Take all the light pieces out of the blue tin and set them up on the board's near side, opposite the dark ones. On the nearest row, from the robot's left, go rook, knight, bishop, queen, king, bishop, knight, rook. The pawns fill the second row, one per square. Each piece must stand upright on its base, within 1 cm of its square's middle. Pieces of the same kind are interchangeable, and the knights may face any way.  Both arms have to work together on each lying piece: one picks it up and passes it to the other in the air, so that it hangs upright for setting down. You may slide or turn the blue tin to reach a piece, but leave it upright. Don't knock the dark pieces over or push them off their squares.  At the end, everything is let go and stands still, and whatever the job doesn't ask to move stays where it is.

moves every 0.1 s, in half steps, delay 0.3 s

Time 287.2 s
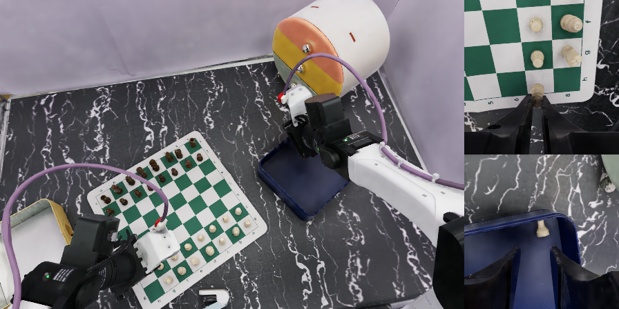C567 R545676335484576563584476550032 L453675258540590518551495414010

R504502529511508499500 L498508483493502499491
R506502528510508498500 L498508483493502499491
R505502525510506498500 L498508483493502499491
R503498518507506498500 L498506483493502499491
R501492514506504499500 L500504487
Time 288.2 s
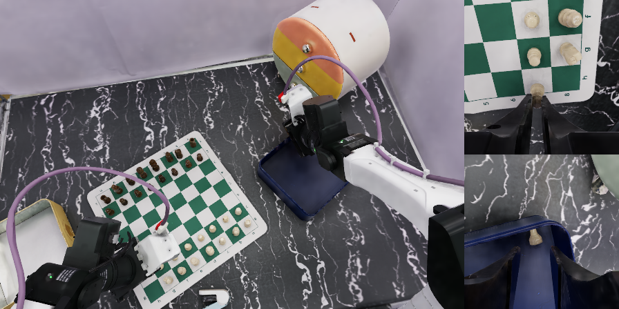C567 R547677338489574567585473545032 L453677256539591516550494414010

hold
hold
hold
hold
hold
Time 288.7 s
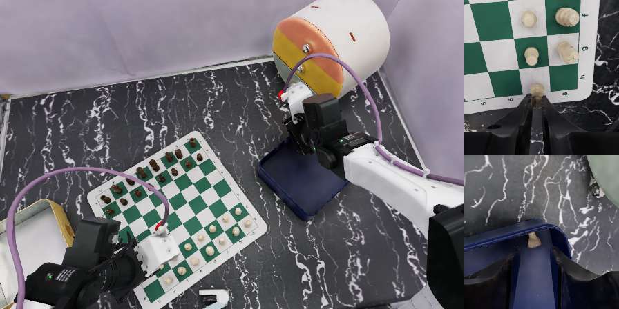C567 R546676339488573567585472544032 L453677256540591515550493414010

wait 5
R500498503514500514493 L499504507505498504491
R504494508530504530493 L497512510508496509491
R505494507528504528495 L499518507505498512491
R504480508525502523500 L500526500504500514491
R500456526524502517500 L499522494501498511491
R498460524521500515500 L495516496502496510491
R507482511514500511500 L494510501502496507491
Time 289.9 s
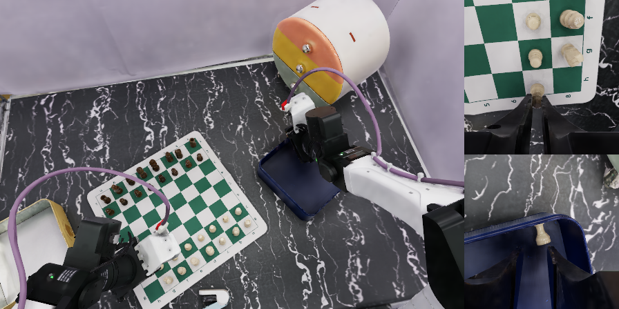C567 R547682337485570569587476543026 L453678257538591517550495414010

R514500501506500508500 L496506502502496507491
R515502497505502507500 L494506501502496507491
R513498497505502504500 L494506501501496506491
R510498498 L496510502502496504491
R510498498 L497512503
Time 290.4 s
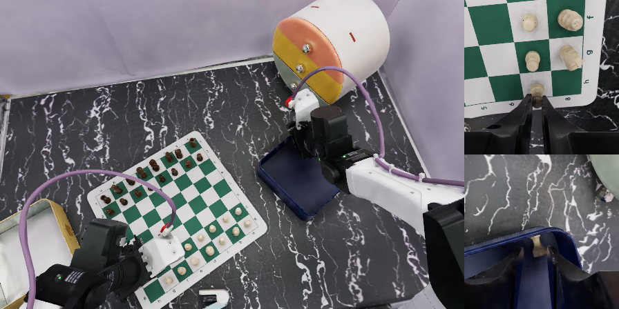C567 R546680340481565574588478542026 L453680256536592517550496413010

R511498496 L499514502
R511498496 L500512500
R508498496 L501508498
R506490502 L501504498
R501490506505500504500
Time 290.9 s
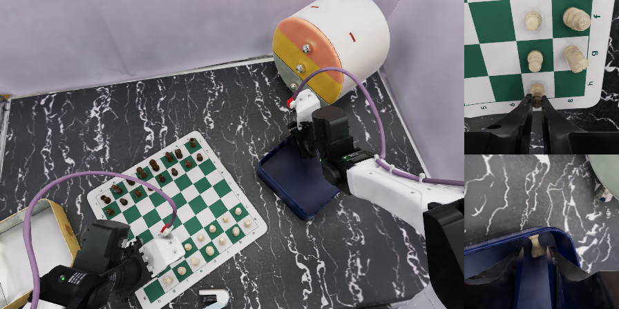C567 R547681339481564574588478541026 L453682256534592518551498414010

R499492507506500502500
R502504507
R502514507504500501500
R503522503
R506530499498500499500
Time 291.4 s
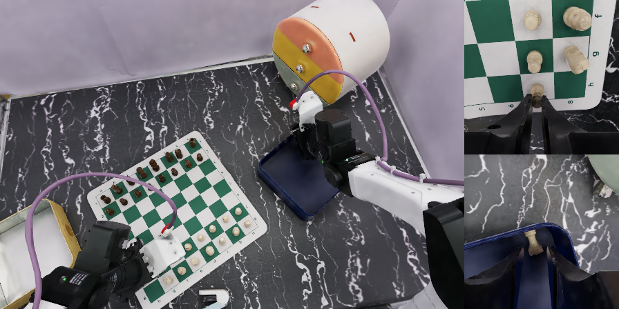C567 R547681340481563575589479541026 L453682256534592518551498414010

R504532495494498498500
R504532495493498496500
R502530494493498496500
R502528494493498496500
R501528496493500496500
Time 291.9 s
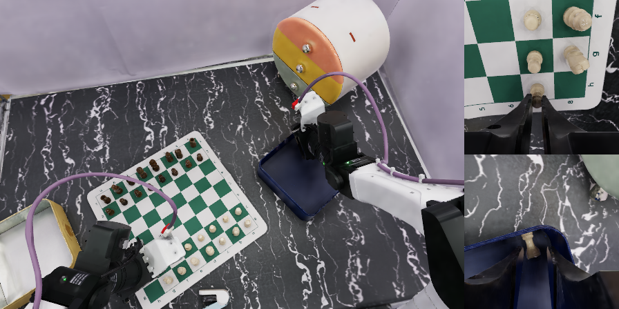C567 R548681341480560577589479540026 L453682256534592518552498414010

R501528496493500496500
R501524496494500498500
R501512498
hold
hold
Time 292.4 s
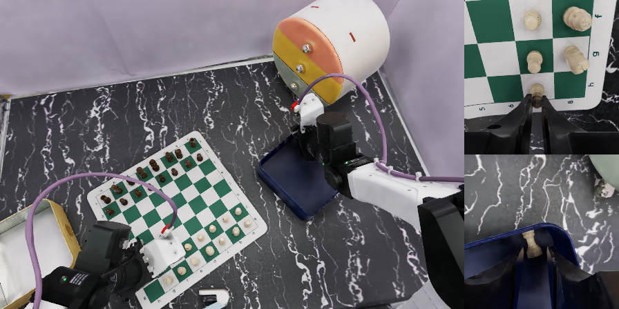C567 R548684340480562576589479540026 L453682256534592518552498414010

hold
hold
R500498500501500498473 L500502500500502500514
R500498500500500500473 L500502500500502500514
R500498500500500500484 L500502500500502500512
R500498500500500500484
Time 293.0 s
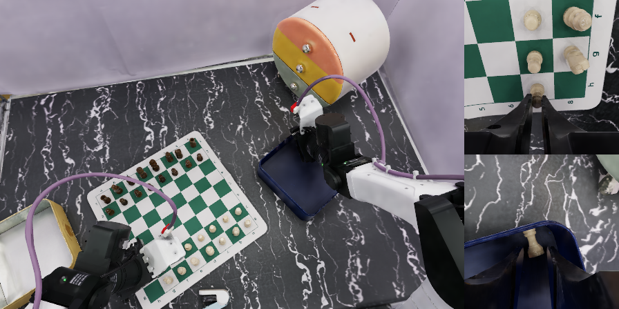C567 R548685340480563575589480541021 L453682256534592518552498414010

R500498500500500500484 L500496503
L499496502
L500496503
R500492497 L500484500497500500500
R498486493497500497490 L500476497494500501500
R497464475494500498490 L509448502493502496500
R496442458491500495490 L516426506492504494500
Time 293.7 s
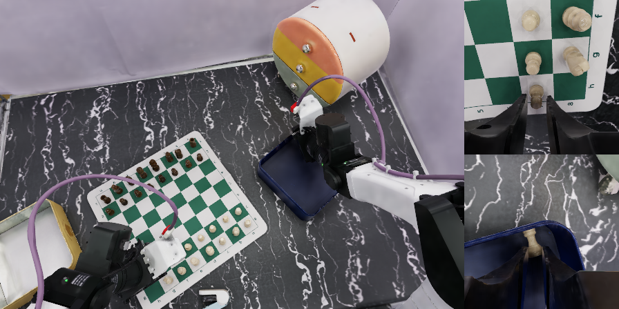C567 R548685340480563575589480541016 L453683256534592518551498414020

R496410435490500497490 L547412528496510473500
R492384424491498498490 L574410545497514456500
R476384413485488509490 L601422562495520437527
R464400406478476518490 L618428574491522426527
R436424408472454537490 L623432583493522420520
